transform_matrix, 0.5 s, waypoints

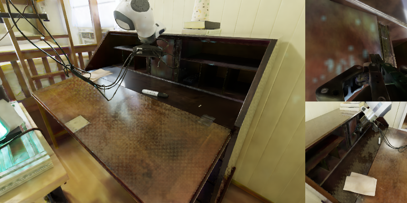R 717 -57 120, 61 37 -70, -51 86 1, 0. Camera 60 -665 299, 65 60 -47, 68 -73 0
matrix: -0.607 -0.506 0.613 0.717 -0.348 0.863 0.367 -0.057 -0.715 0.009 -0.699 0.120; gripper: 0.000

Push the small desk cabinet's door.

matrix: -0.620 -0.487 0.615 0.733 -0.343 0.873 0.347 -0.058 -0.706 0.004 -0.708 0.118
